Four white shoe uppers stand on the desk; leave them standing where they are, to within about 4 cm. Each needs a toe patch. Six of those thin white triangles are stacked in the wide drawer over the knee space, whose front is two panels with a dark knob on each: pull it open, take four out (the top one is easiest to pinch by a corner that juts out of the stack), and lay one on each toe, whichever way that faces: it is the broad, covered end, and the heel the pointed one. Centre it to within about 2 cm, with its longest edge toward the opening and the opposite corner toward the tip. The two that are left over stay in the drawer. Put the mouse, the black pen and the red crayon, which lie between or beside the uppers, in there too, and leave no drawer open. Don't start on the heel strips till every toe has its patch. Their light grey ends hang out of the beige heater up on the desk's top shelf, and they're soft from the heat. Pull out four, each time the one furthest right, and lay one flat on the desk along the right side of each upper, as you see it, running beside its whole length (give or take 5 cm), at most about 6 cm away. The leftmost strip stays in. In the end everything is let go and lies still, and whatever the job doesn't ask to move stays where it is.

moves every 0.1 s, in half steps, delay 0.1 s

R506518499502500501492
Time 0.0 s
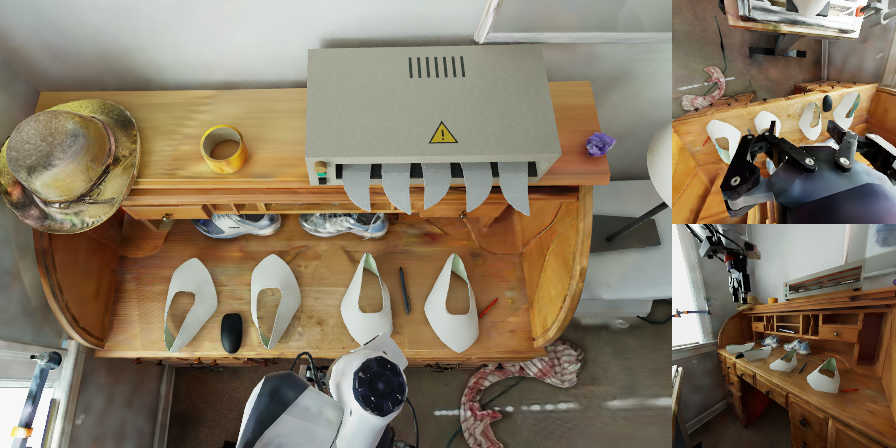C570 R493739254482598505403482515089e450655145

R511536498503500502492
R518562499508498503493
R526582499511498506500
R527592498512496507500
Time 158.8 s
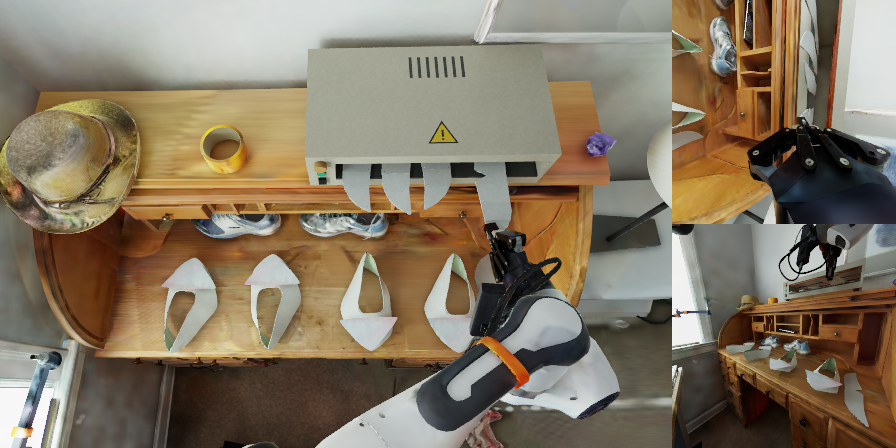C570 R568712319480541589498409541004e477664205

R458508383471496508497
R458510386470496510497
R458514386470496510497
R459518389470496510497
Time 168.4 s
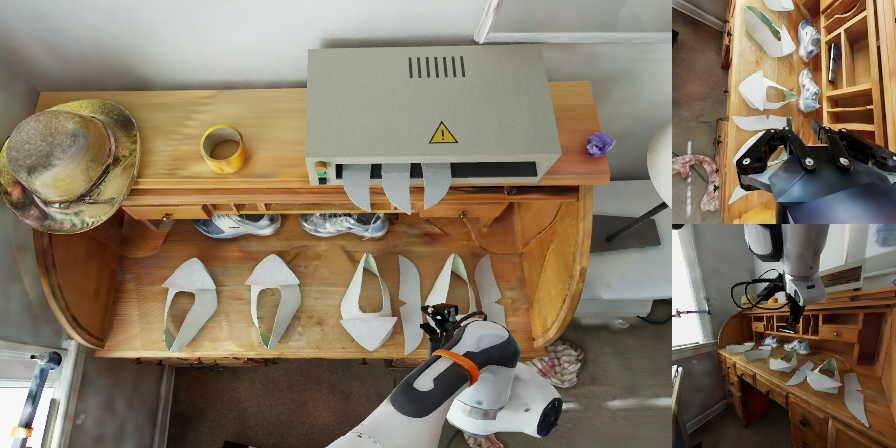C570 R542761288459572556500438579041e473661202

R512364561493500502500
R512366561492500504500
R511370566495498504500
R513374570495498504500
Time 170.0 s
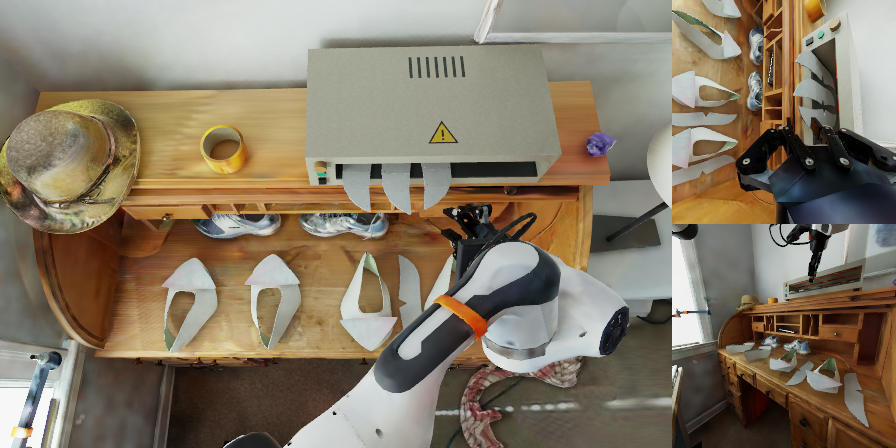C570 R547708323459563566501428569041e476665210

R501506506
hold
hold
R500494497
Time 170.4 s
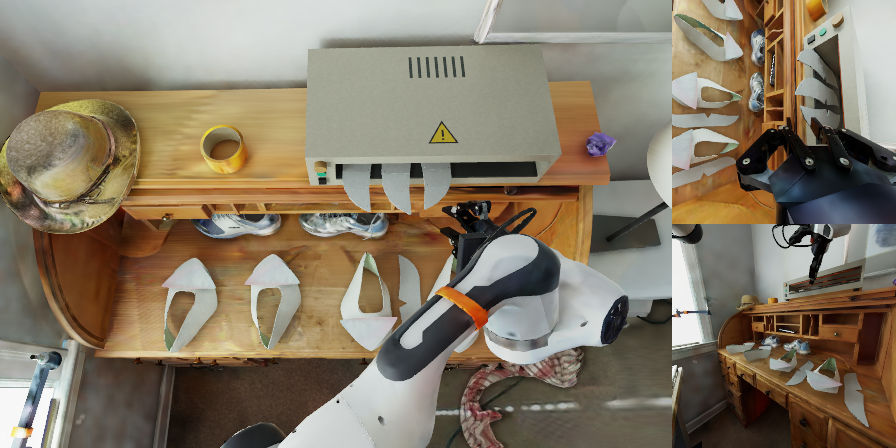C570 R547710324458564564501430571041e477667212

R498494496
R497498498
R497498498
R497500498
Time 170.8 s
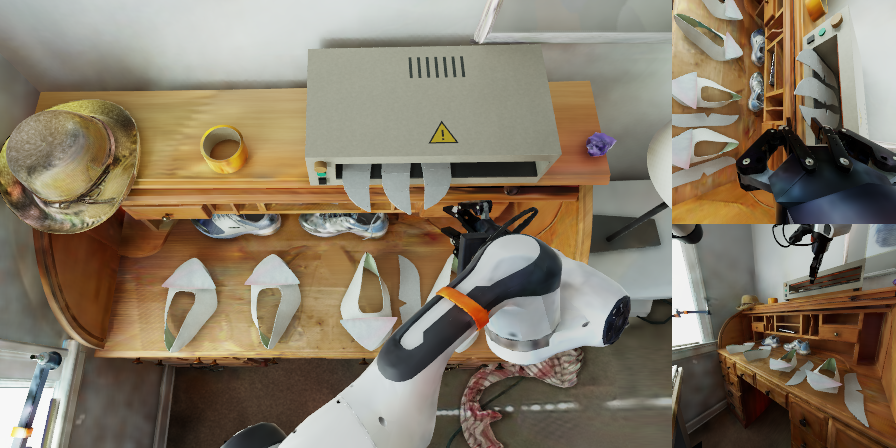C570 R547709324458564564501430571041e477667212

R497500498
hold
R497500498
R492504504510500500500
R487508510520500500500
R482514517534500498500
R479520522544502495500
R472522524551502496500
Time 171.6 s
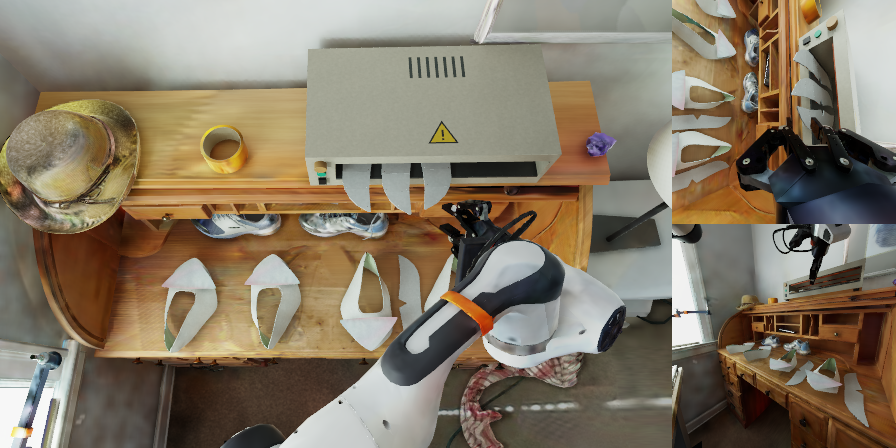C570 R546709326457557570502423564041e477667211

R466522525554502495500
R470518530545502494500
R479514532535504494500
R485508534525504494500
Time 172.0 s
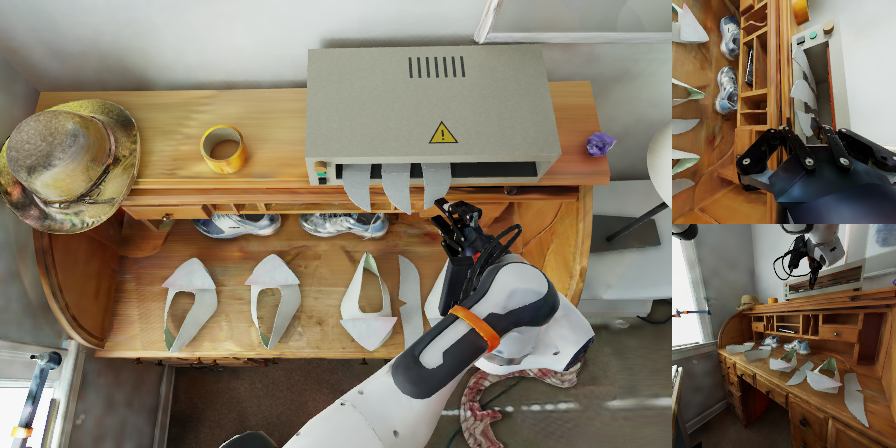C570 R543712331456538581502410544041e475665210

R489504524518504493500
R496502522512502494500
R500504520509502494500
R503508522508504493500
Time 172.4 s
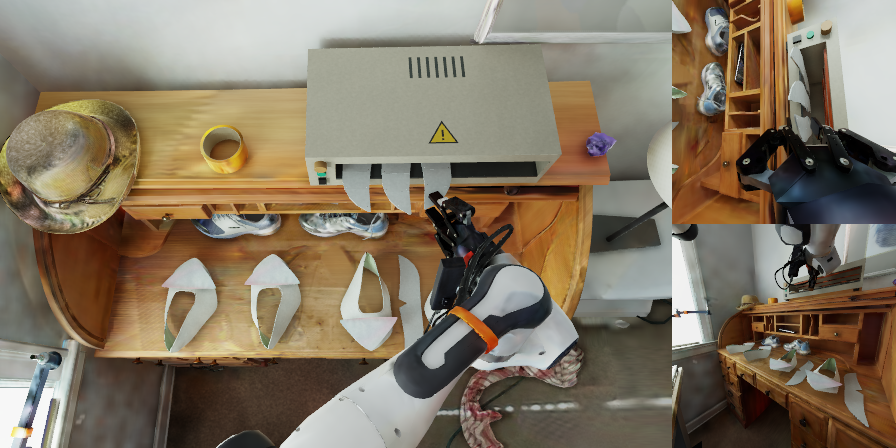C570 R541712335456531584503407536041e475665210

R505512524508504493500
R507514528506504492500
R507516528506502492500
R509516522505502494500
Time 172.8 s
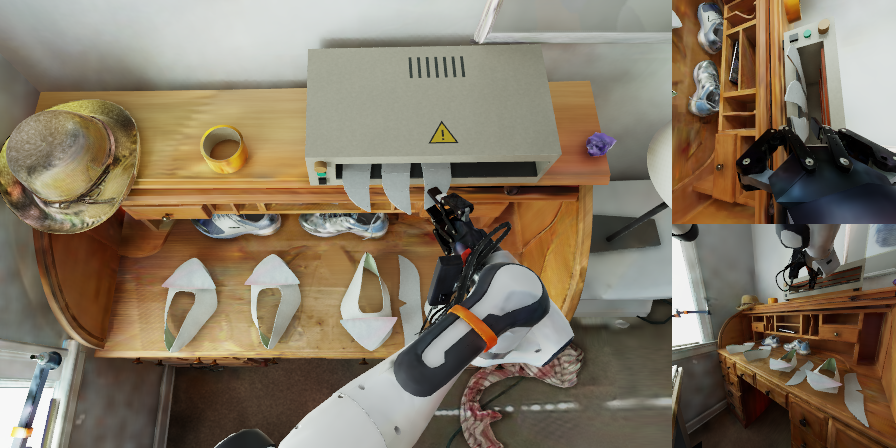C570 R541711337457528586503406533041e475666211

R511514518503502492500
R512512514502502491460
R512510514502502491460
R512508514500502493462
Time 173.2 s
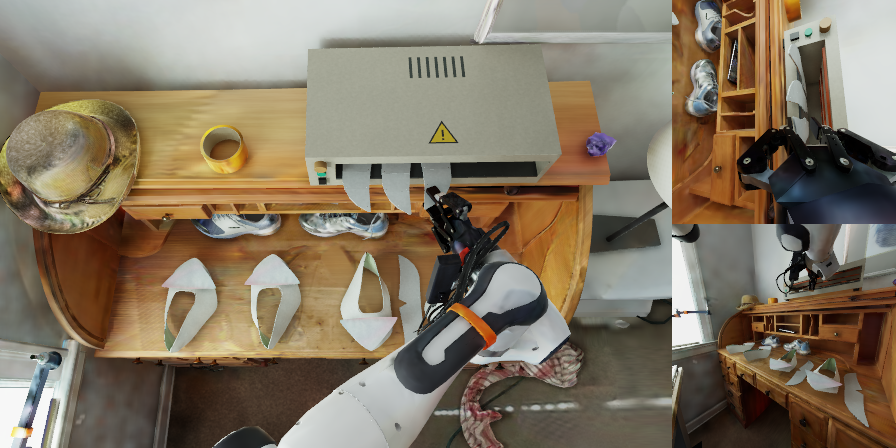C570 R540712338457527586503405532033e475666212

R512510514500502493473
R510510513500502493482
R508508509501502496493
R506506505
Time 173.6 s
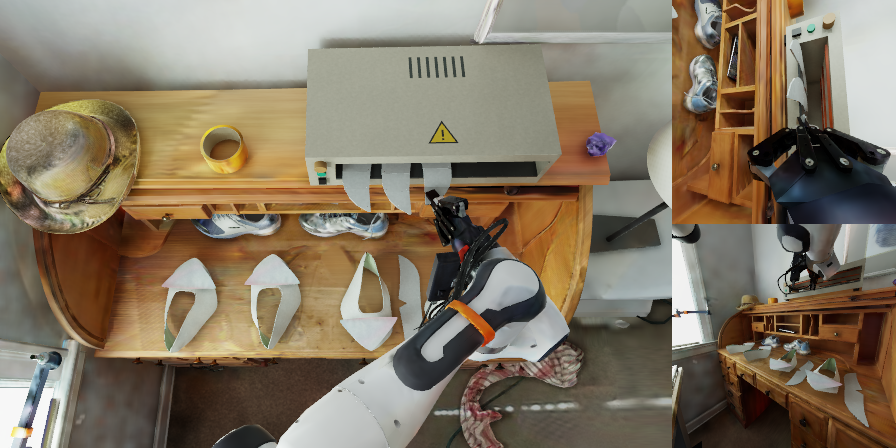C570 R541713339458528586501405531004e475666212

R504504501
hold
hold
hold
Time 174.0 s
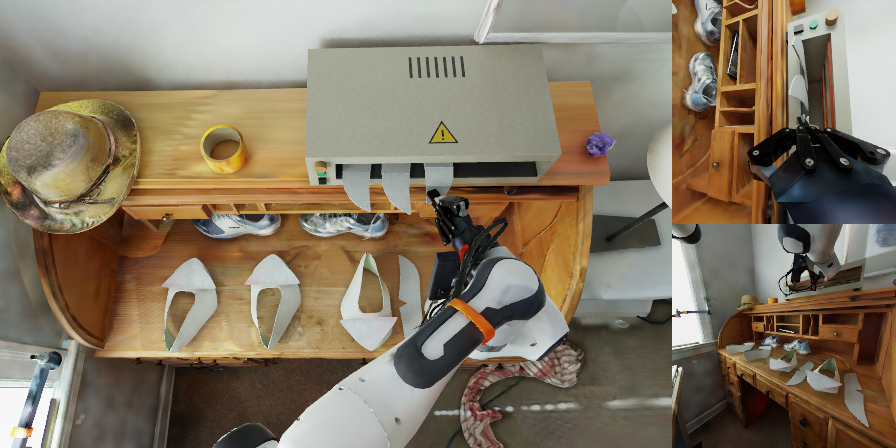C570 R542713340458528587500405531003e475667213

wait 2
R499498482497500500497
R499494464
R497492438492500501497
R493488412487498500497
R485484394486498502497
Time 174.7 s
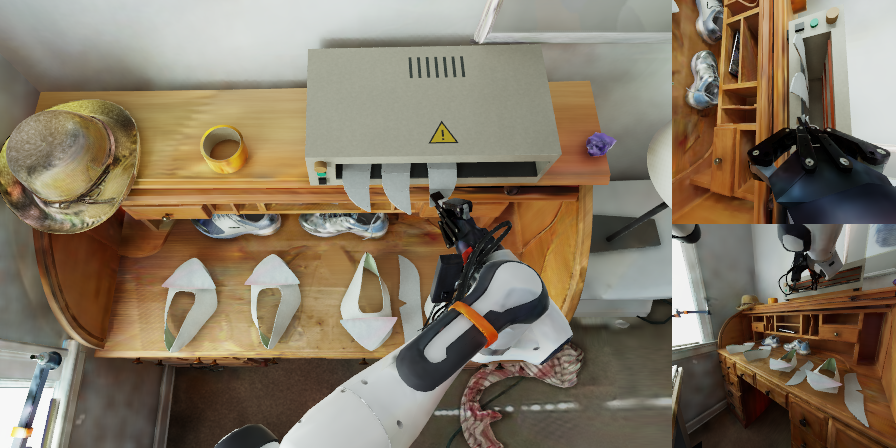C570 R544714337460530587500405532003e475666211

R478478383485498504497
R471480378482498507497
R465484376481496508497
R461492378477496510497
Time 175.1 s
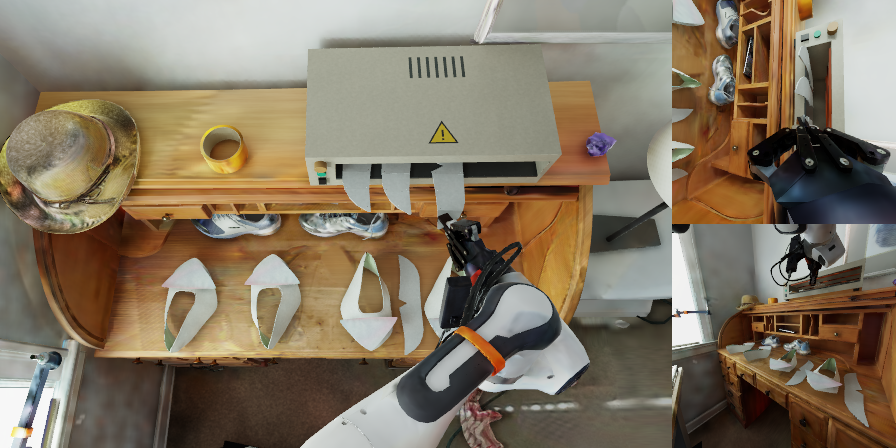C570 R546712324461536585498408539003e473662204

R460498380474496511497
R462504381473496510497
R462506381470496510497
R461508383470498510497
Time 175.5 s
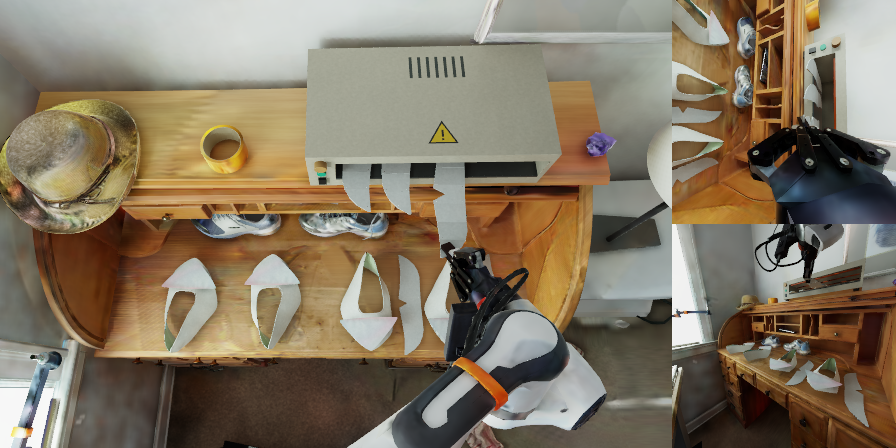C570 R546713310461546580498413549003e471657196

R459508384470498510497
R444514395470498510497
R427518405470498510497
R405522436476498509497
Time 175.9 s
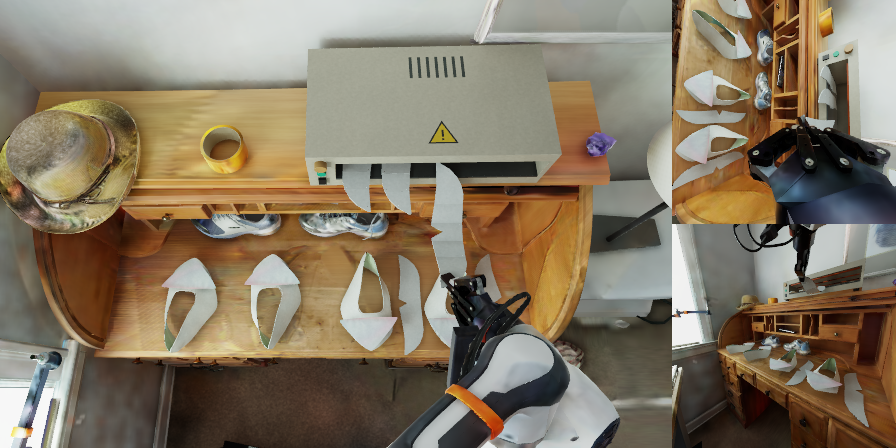C570 R544715296461557572498421561003e468655188

R392524461481500508497
R386526485487500508497
R384526495491502506497
R386526499491502506497
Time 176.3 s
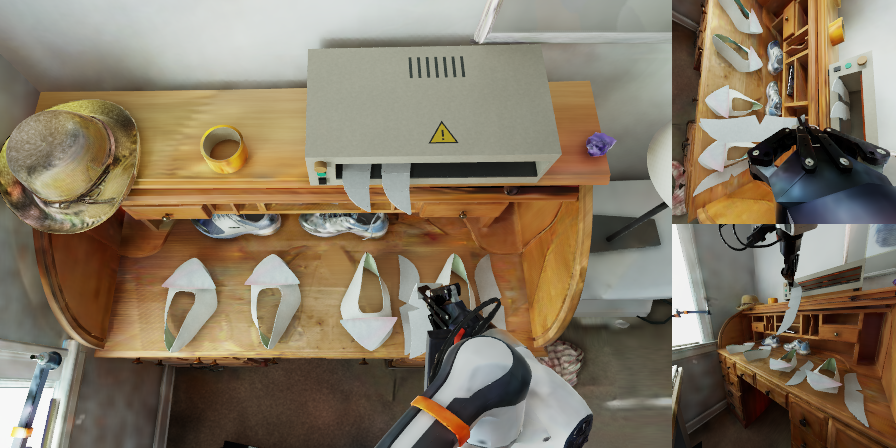C570 R533719293459562567499427568003e464653180

R388526499492502504497
R391526498492502504497
R394526498492502504497
R397528497491502506497
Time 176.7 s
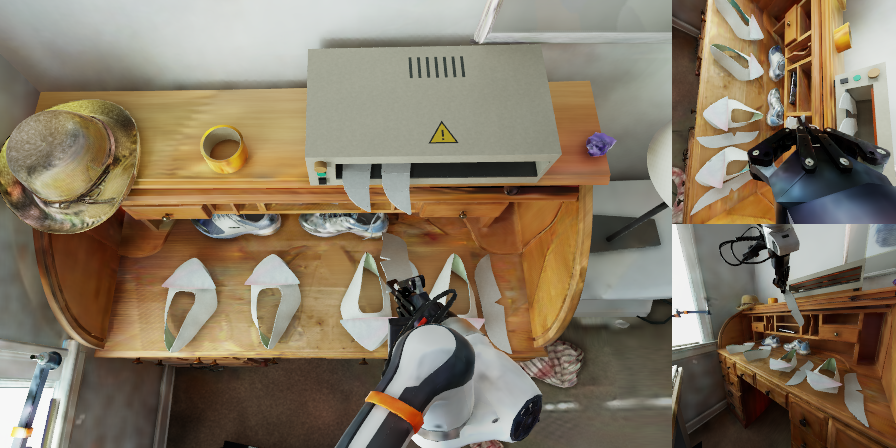C570 R519723297459564565499428570003e461652175

R400530500489502504497
R402532504490502503497
R406532509490502503497
R408532513490502503497
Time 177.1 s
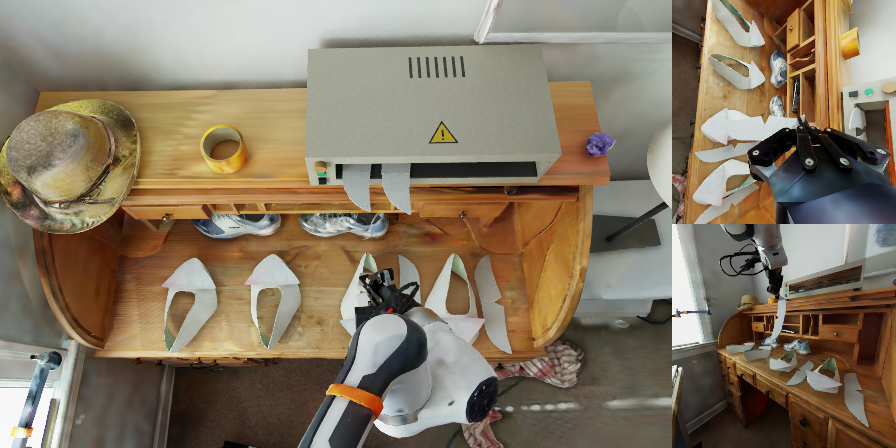C570 R506728301459566563499431572003e459651172

R411532515490502503497
R414534521492502504497
R416536525492504504497
R423538530492504507497
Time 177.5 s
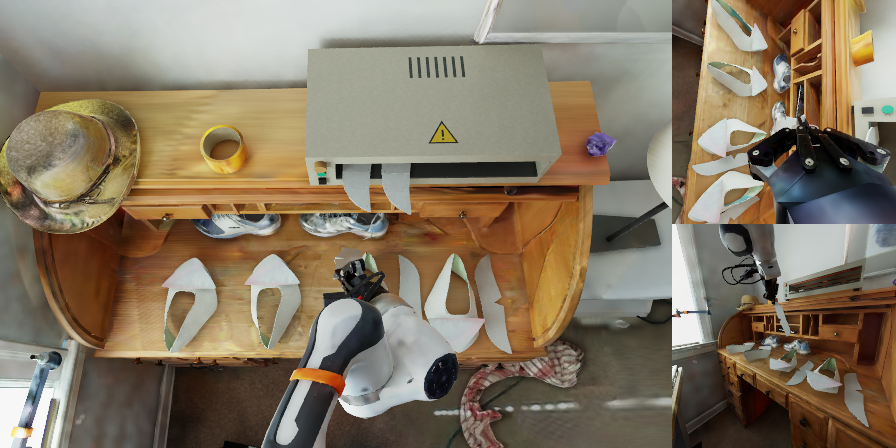C570 R494733306459569560498434575003e457651173

R428544536491504506497
R436550542491504506497
R442556547491504506497
R449560552491504506497
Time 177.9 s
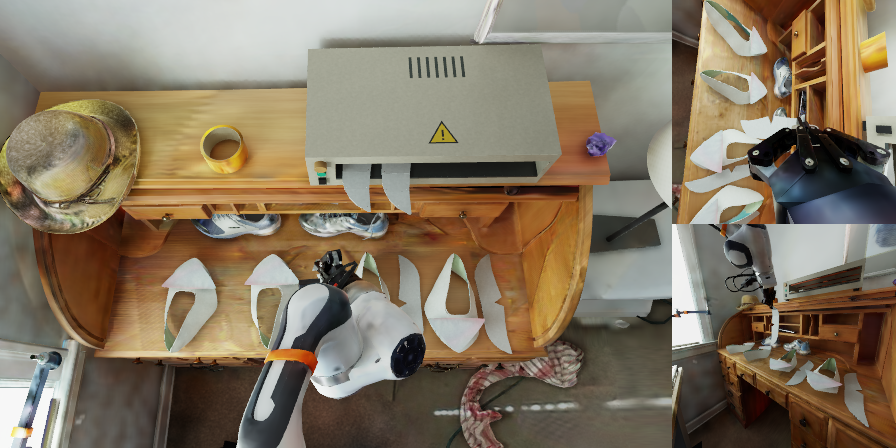C570 R484739312459570558498436576003e457651177

R457560558490504503497
R468562563490504503497
R477562568492502504497
R487566568492502504497
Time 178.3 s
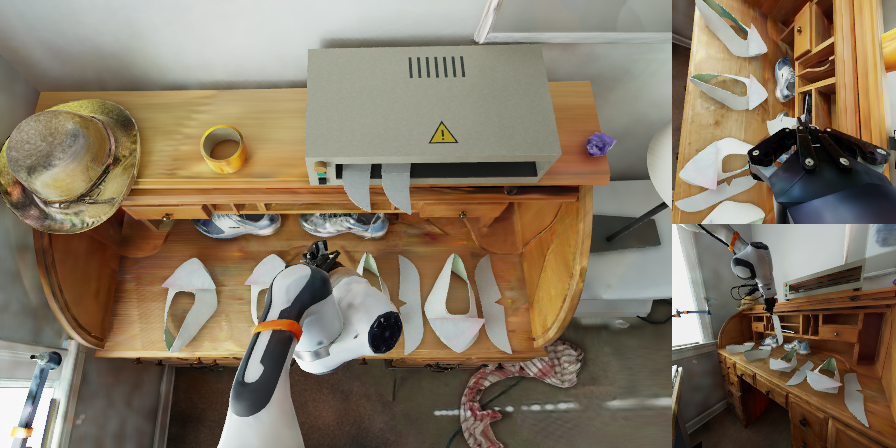C570 R477749319458572556499439579003e456652187

R496568569493502502497
R500570570
R502570571496500499497
R502570541
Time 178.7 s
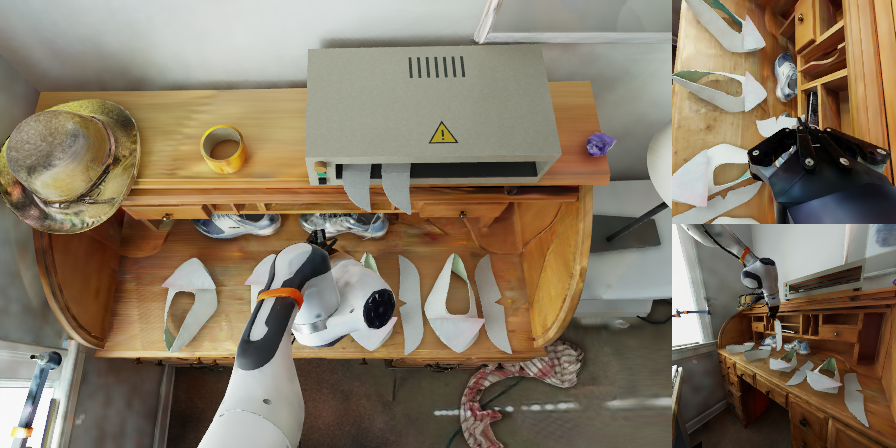C570 R476759328458573554501441581003e457656199

R500568513
R499558472
R498544443499500502497
R496540419
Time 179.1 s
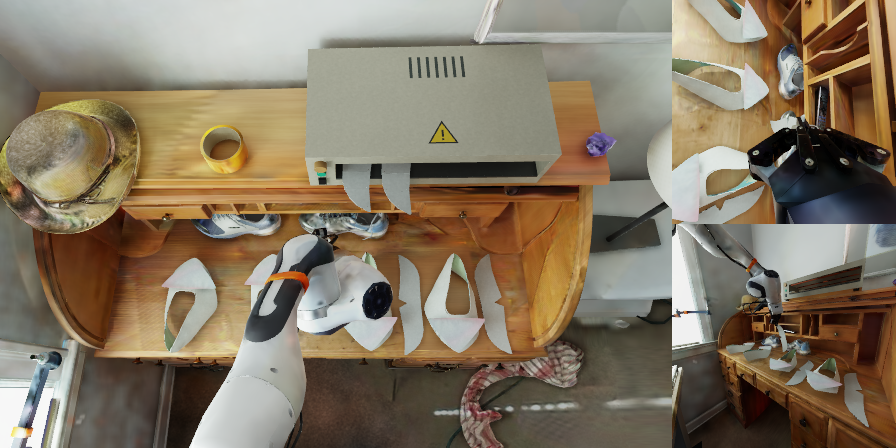C570 R476770330458574553501443582004e457659207

R495538406
R495534401497500500497
R493532397
R490532400499500502497
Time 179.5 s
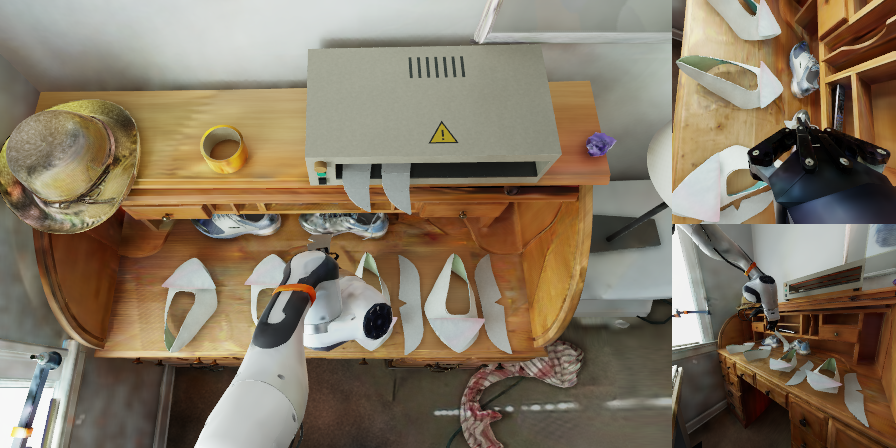C570 R477779321459576551501444583003e457659206

R489534402498500503497
R491538406
R490542410498500503497
R491546416
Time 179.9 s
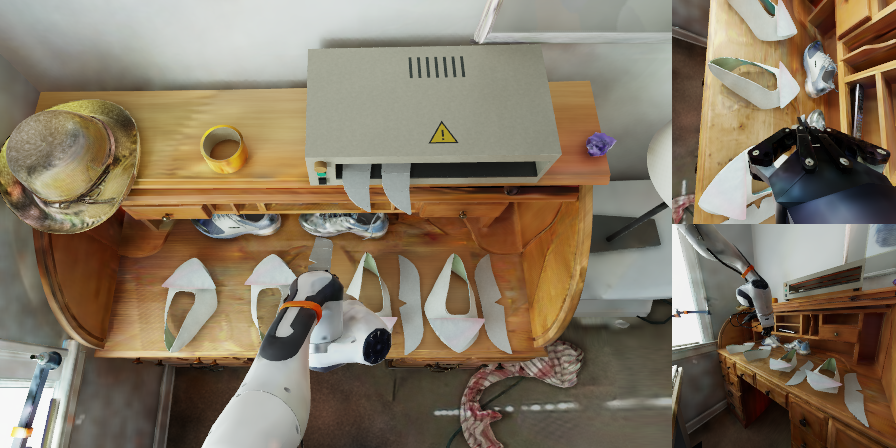C570 R477787309459577549501446584003e457658204

R490550420499500502497
R494554425497500500497
R496560429
R496566435497498500497
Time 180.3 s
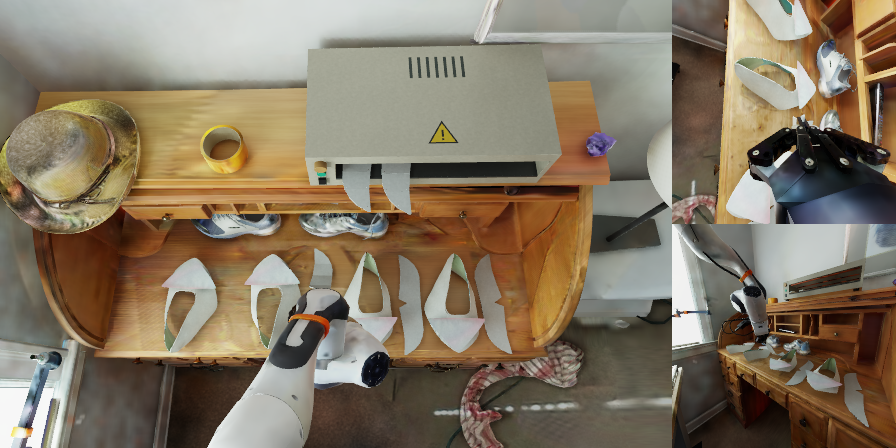C570 R476796299459577548501448585003e458658204

R498572439
R499576444496500502497
R498574449
R498554463
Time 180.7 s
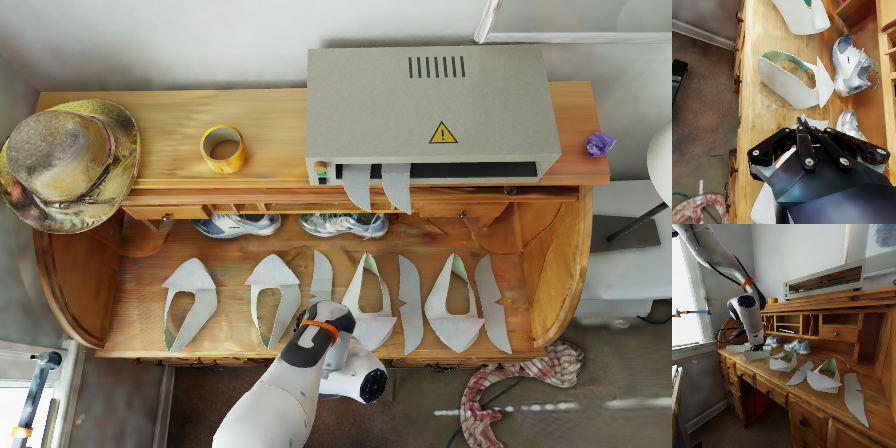C570 R476807290459579546501450586003e459660209

R496544469
R495534476
R494530481504498505497
R494526481504498505497
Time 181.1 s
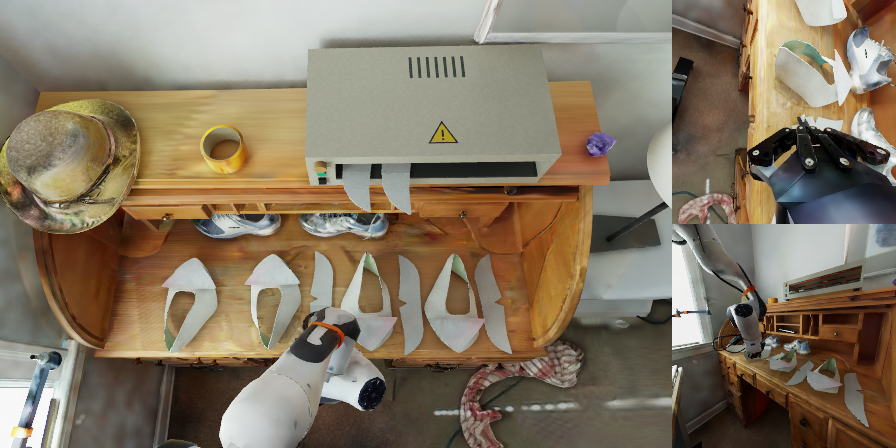C570 R476816286460580545501451587003e459664214

R494516488504498505497
R496512492504498505497
R495508496504500505497
R497508498504500505497
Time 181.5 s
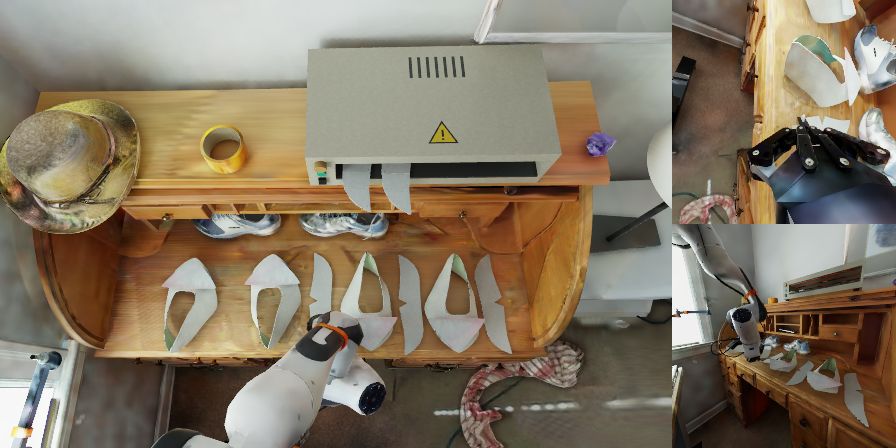C570 R476820283460580544500452588003e460666217

R496510499504500505497
R497512498504500505497
R496512499504500505497
R496506499505500504497
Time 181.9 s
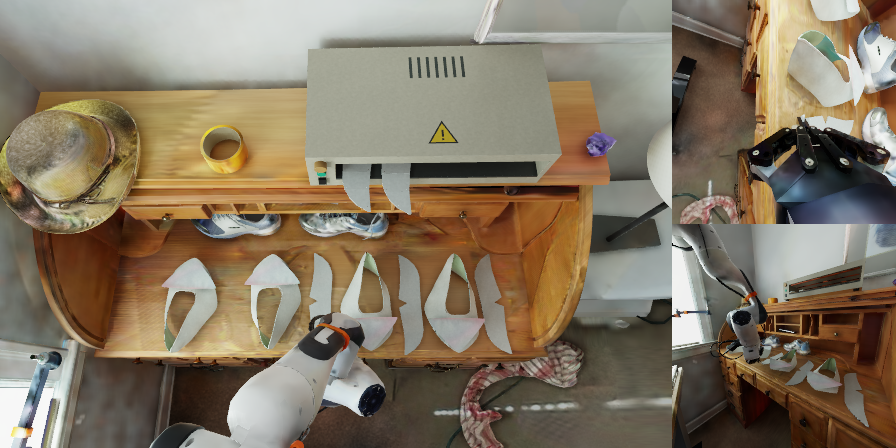C570 R476822282460580544500452588003e460667219

R496500502505498504497
R495496504505498504497
R496492505504500505497
R495492504504500505497
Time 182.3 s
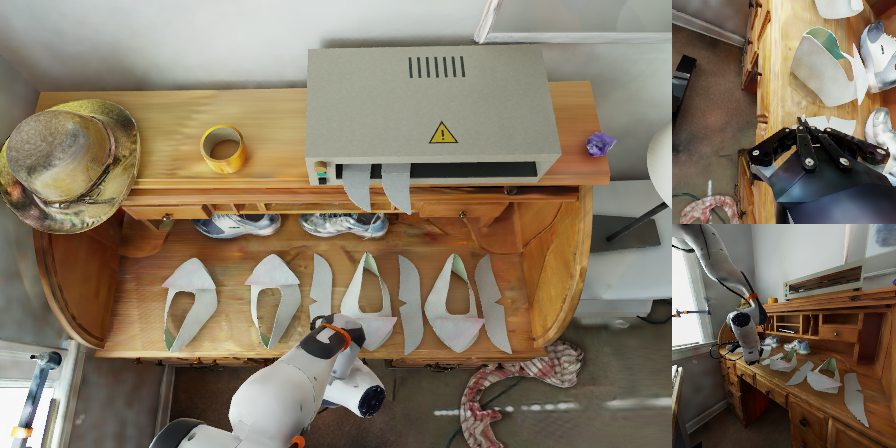C570 R476823282460580544500452588003e460668220

R495492504504500505497
R496494502
R499494502
R500496500
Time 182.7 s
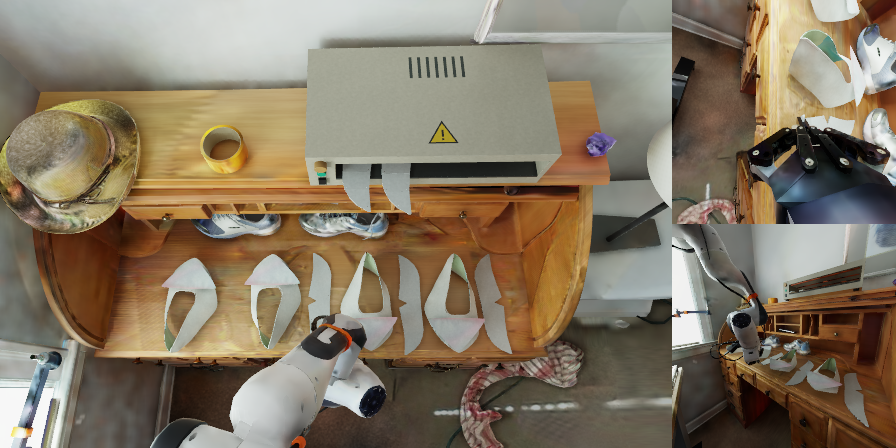C570 R475823283458579545501451587003e461668220

hold
hold
hold
hold
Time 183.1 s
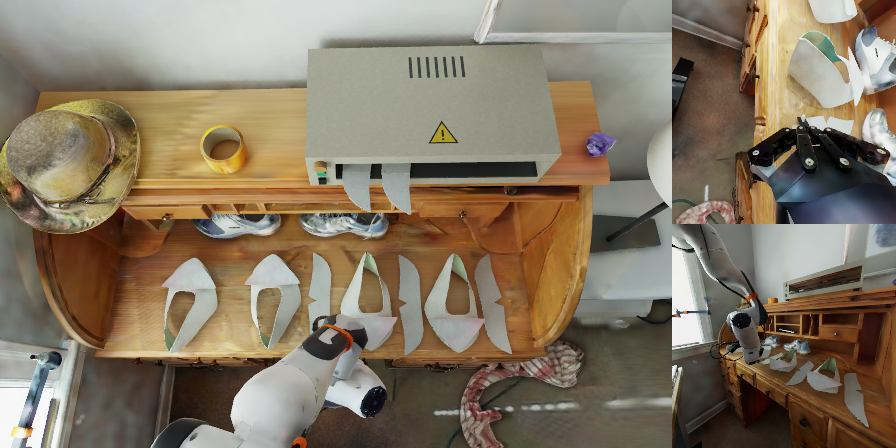C570 R475823283458579545501450587003e461668220

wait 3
R500498497500500500519
R500498497500500500519
R499496492500500500518
R497492488500500500508
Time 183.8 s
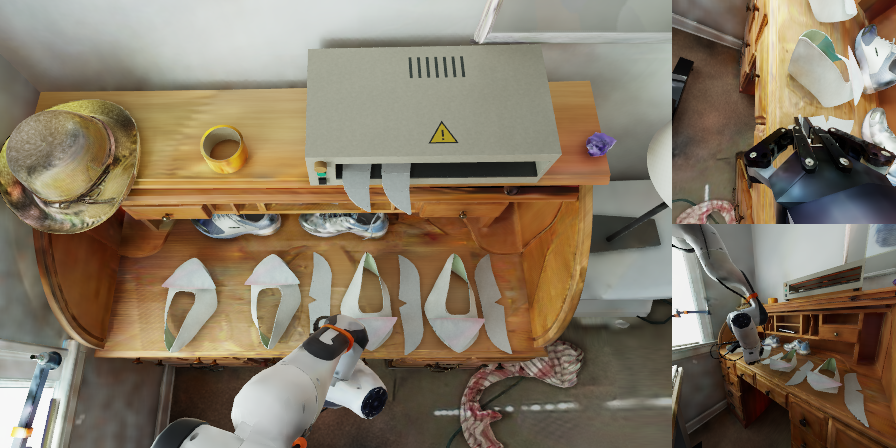C570 R476823283458579546501450587018e461667220

R496458459500500500506
R494422431500500500506
R492376434504496505517
R490340447507494510512
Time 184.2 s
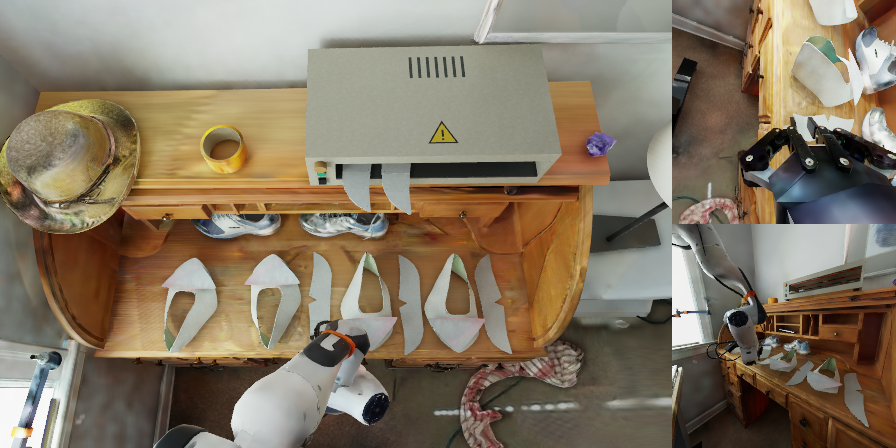C570 R477820278458579545500451587029e461665215

R494318481510492517510
R492358494508496513500
R500362507508496516500
R521374516504498511500
